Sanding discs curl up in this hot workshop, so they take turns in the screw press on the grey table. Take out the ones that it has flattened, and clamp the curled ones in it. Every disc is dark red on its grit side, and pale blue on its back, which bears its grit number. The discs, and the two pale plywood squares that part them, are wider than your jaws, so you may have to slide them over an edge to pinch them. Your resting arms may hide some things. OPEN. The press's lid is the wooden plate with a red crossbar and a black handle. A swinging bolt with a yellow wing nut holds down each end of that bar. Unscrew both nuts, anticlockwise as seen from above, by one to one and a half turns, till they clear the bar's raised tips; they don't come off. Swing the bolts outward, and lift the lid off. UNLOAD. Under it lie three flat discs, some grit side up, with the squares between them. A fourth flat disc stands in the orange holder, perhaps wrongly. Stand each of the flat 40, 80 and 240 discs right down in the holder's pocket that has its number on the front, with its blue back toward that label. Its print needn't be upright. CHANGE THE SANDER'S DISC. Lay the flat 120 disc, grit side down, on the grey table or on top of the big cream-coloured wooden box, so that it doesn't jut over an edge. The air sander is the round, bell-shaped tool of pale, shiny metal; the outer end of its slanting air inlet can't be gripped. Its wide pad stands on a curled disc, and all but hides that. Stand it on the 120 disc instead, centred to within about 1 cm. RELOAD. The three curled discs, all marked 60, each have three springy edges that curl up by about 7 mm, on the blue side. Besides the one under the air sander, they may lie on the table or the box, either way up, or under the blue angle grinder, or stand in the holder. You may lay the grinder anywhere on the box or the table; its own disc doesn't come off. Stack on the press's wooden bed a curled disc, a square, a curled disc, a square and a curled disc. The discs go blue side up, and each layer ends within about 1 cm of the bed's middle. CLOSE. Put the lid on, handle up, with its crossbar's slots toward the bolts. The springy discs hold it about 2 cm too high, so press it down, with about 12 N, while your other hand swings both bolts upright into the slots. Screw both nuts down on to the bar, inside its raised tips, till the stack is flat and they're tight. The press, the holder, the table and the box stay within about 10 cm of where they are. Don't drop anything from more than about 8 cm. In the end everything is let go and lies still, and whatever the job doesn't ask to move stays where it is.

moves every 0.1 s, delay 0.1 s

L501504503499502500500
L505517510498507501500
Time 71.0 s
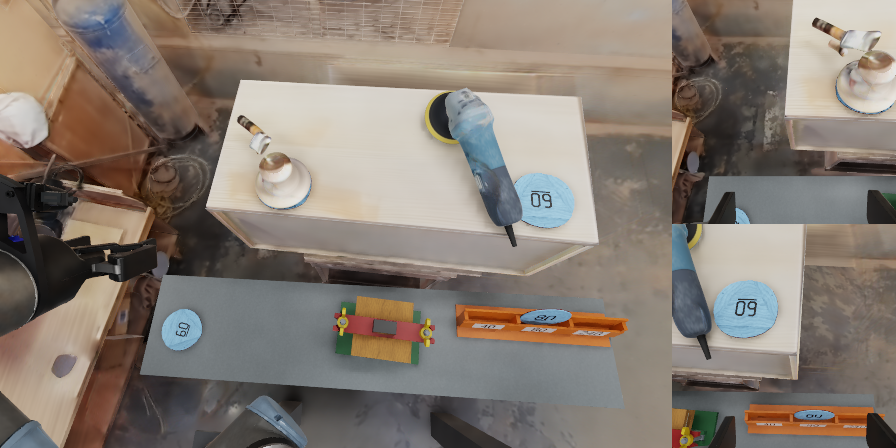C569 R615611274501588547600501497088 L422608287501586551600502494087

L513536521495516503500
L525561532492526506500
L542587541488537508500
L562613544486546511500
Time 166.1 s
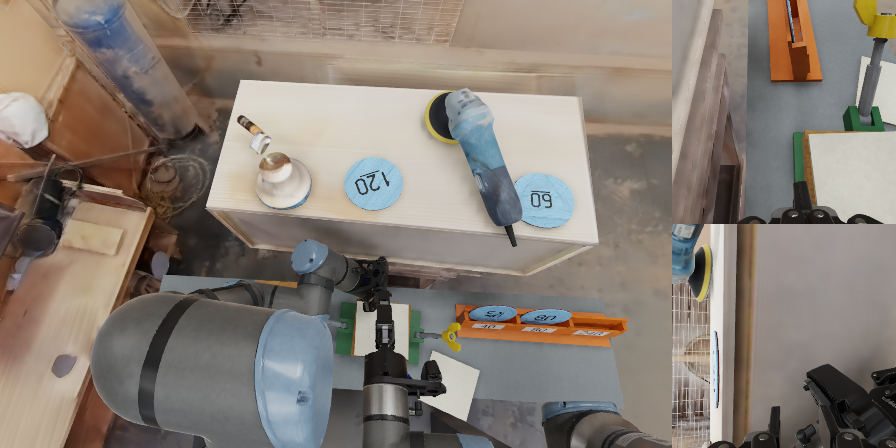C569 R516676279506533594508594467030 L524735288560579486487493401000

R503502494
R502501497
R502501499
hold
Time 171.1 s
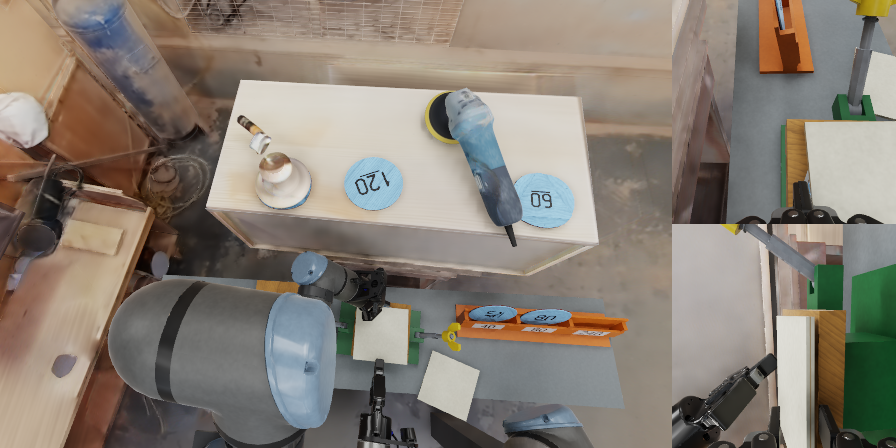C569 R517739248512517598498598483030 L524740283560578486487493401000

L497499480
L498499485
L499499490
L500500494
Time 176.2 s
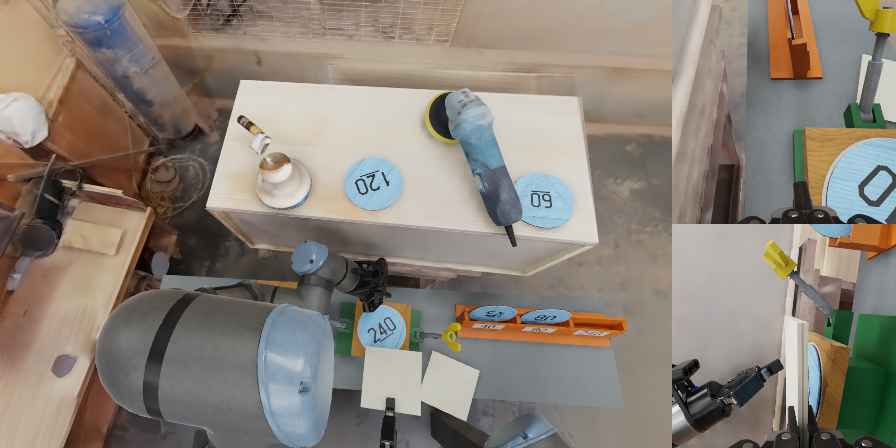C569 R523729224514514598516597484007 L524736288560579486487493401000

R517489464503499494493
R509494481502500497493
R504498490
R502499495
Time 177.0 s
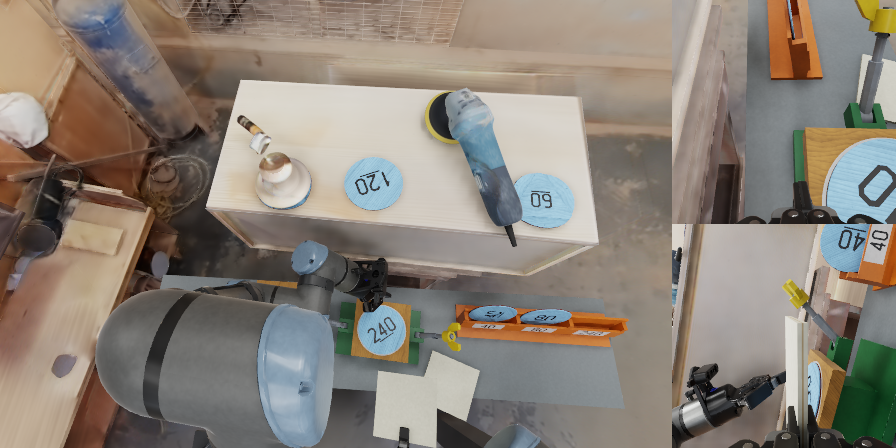C569 R529725212515509598523597488007 L524736288560579486487493401000

hold
R504506500500501501493
R514521499500504503493
R529542497501508507493
R545564496502512511493
R561582498503516514493
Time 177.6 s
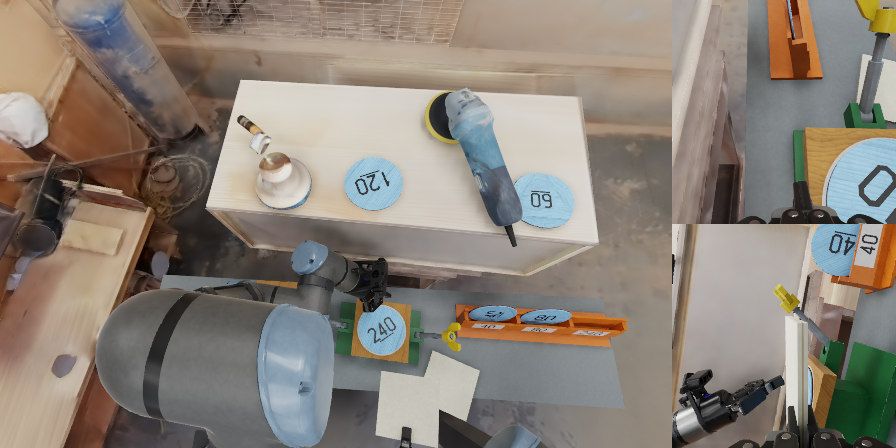C569 R532730212518509598520597488007 L524736288560579486487493401000

R573592501504519516493
R577592505504520517493
R574582508505518515493
R559564509504514512493
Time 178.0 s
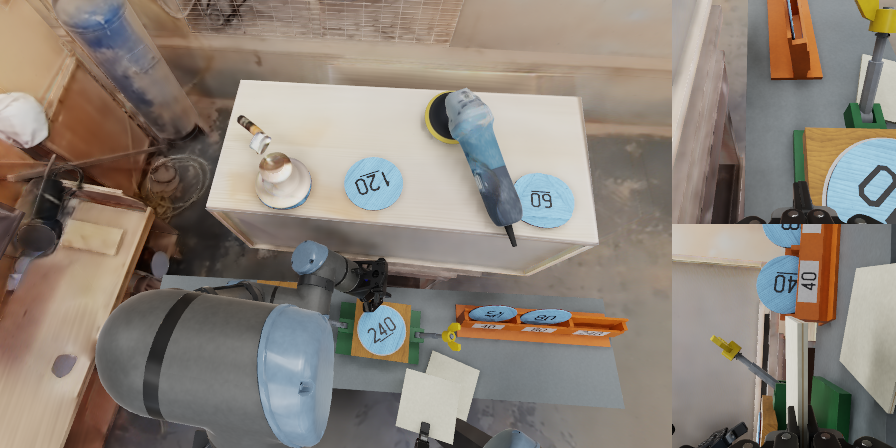C569 R547750212530509595506599488007 L524736288560579486487493401000

R541542507503509508493
R524525505502506505493
R513513503501503503493
R506506501
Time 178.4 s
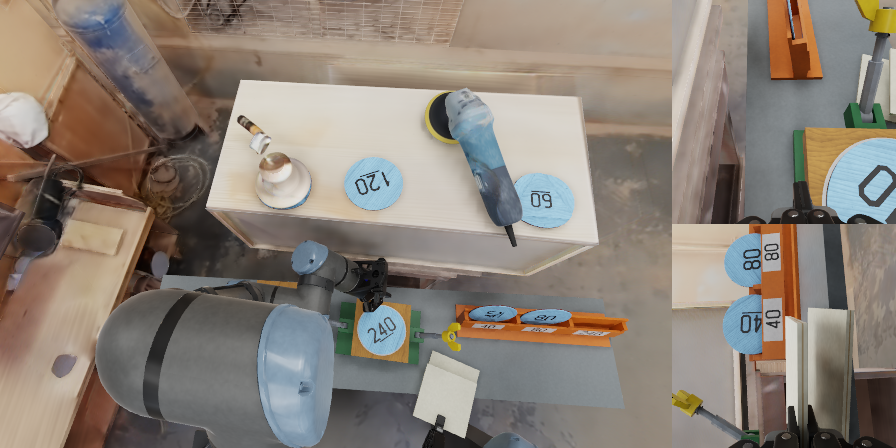C569 R559762213539509592497600491007 L524736288560579486487493401000

R503503500
hold
hold
hold
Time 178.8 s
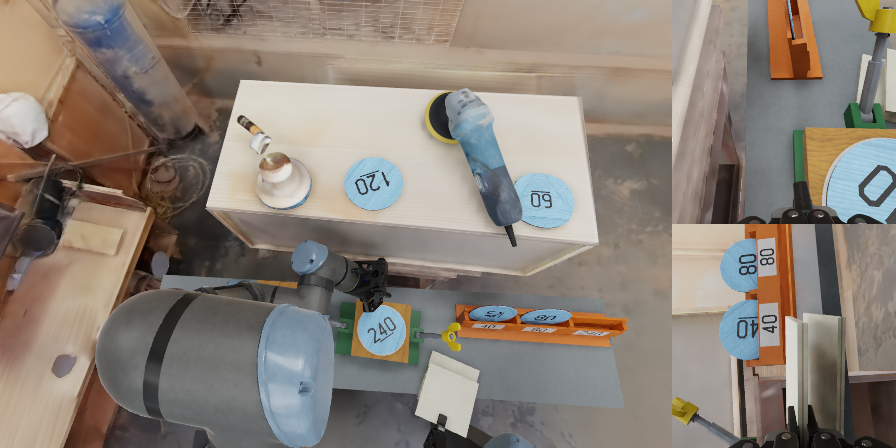C569 R560763214539509591496600492007 L524736288560579486487493401000

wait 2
R500503501
R500508501
R500512501
R500515501
R500514501
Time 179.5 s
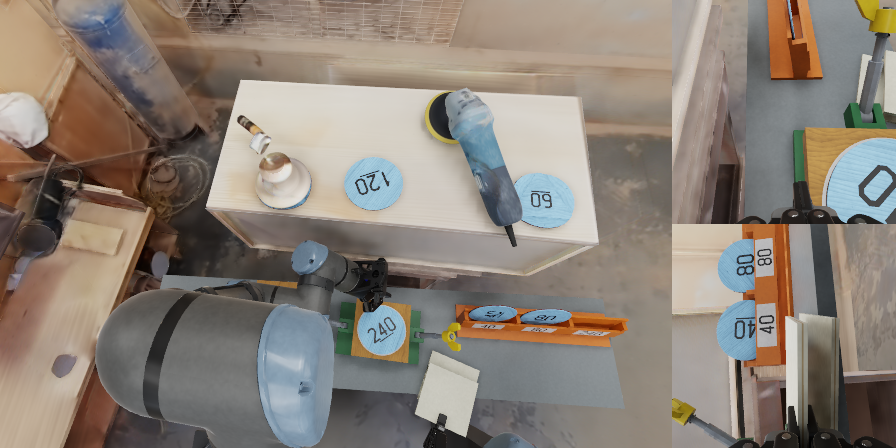C569 R560765214539510591496600492007 L524736288560579486487493401000

R500512501
R500510501500500499521
R500509500500500499521
R500507500500500499521
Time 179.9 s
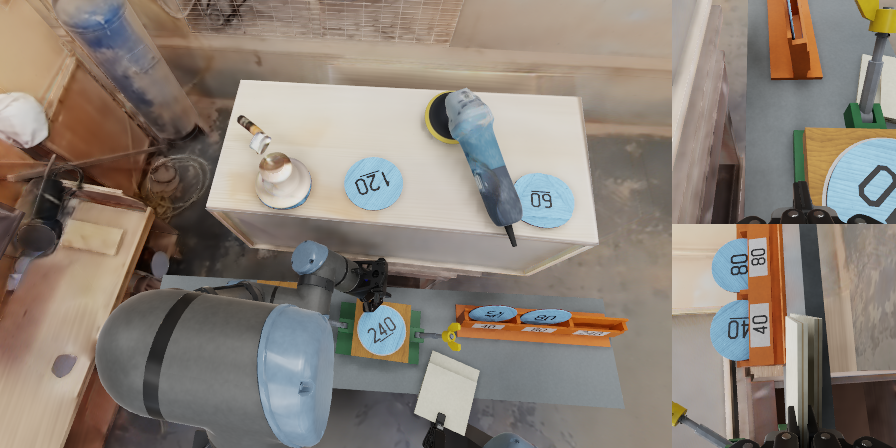C569 R560768214539509591496600492007 L524736288560579486487493401000

R500505500500500500521
R500503500500500500515
hold
R498500496
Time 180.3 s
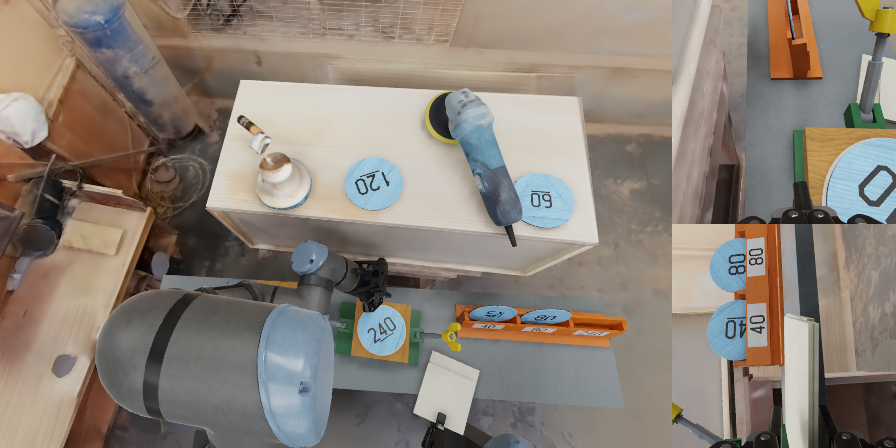C569 R560769214539509591496600492028 L524736288560579486487493401000

R496498491
R495497488
R494496485
R493496485
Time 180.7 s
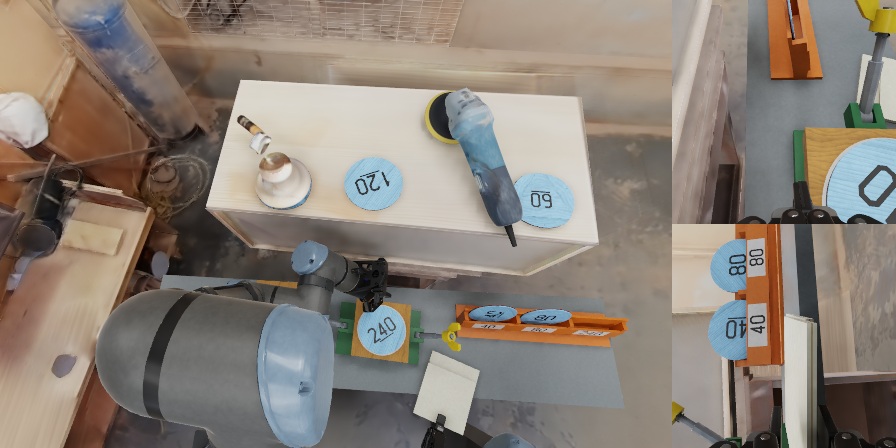C569 R560769213539509592496600492028 L524736288560579486487493401000

R493496485
R494497487
R494497488
R495497489
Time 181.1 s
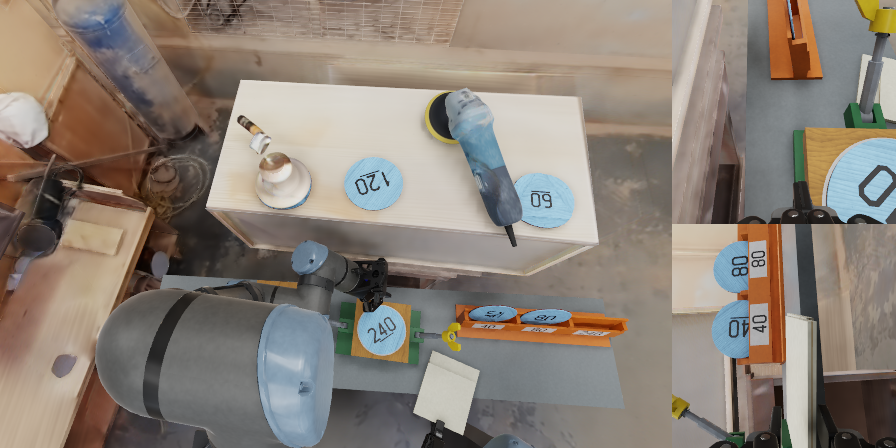C569 R558768209539509592496600492028 L524736288560579486487493401000

R495497490
R496498492
R496493492
R496488492
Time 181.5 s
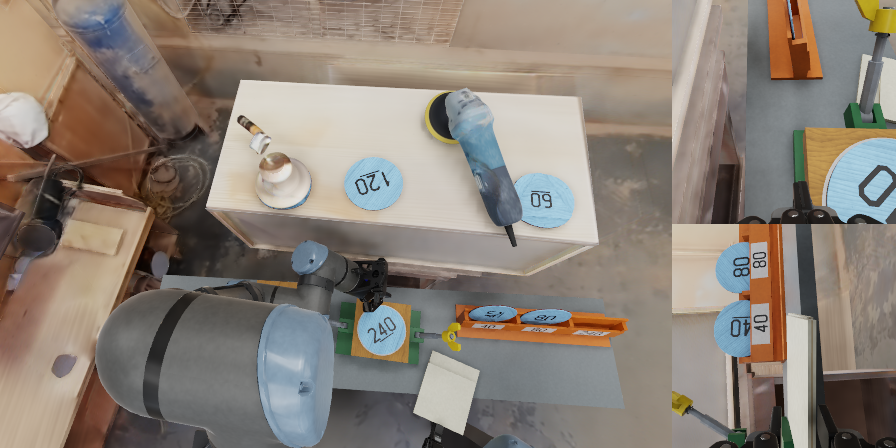C569 R557768207539509592496600492028 L524736288560579486487493401000

R496483491
R497485493
R498488496
R499492497
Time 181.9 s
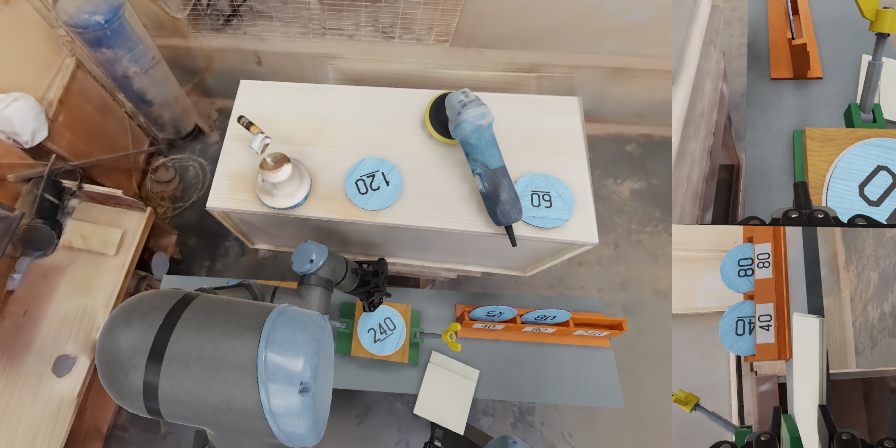C569 R556765205539509591496600491028 L524736288560579486487493401000

R500495499
R500497499
hold
hold
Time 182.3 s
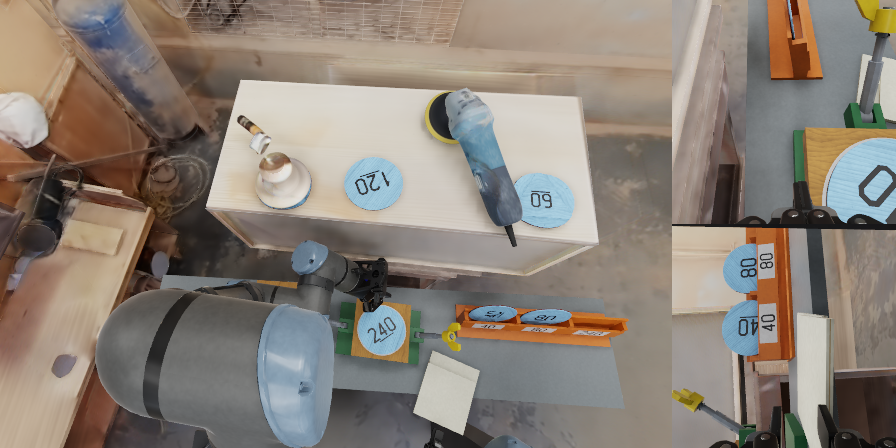C569 R556764205539509591496600492028 L524736288560579486487493401000

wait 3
R496499502499499500500
R486496509498498500500
R471491518496495499500
R454484530494492499500
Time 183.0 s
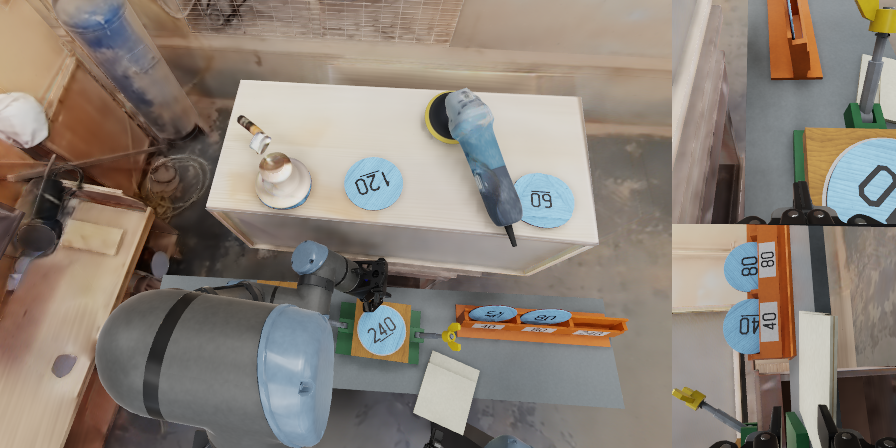C569 R555763205539510592496600491028 L524736288560579486487493401000

R438476543493489500500
R427468555493487500500
R421461566494485501500
R421456573495485502500
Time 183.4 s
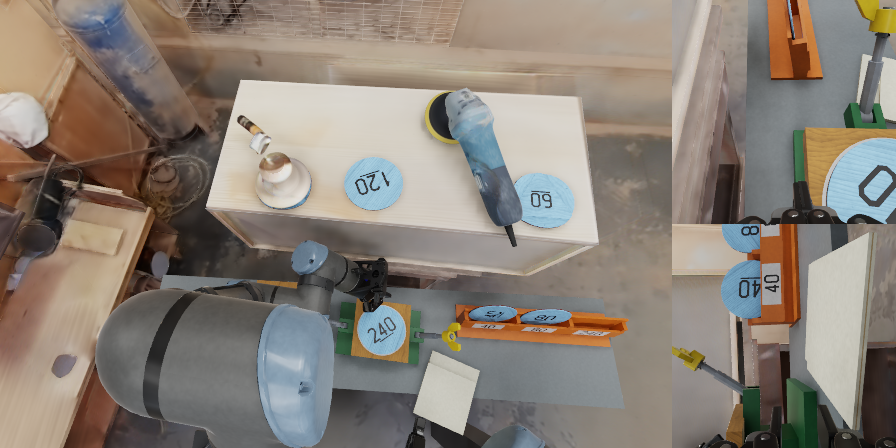C569 R542758214531515594498599485028 L524736288560579486487493401000

R426452576497485502500
R436452574499486503500
R448455566500488502500
R463464551501491502500
